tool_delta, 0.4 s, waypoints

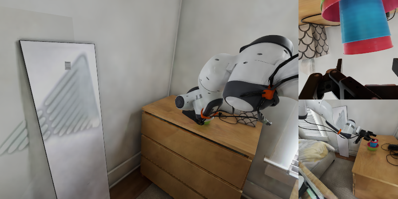R 430 380 960, 73 26 64, -62 -16 77, 82. Camera 516, 2 36 93, 100 -7 0

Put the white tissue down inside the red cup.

R454508481500500500506
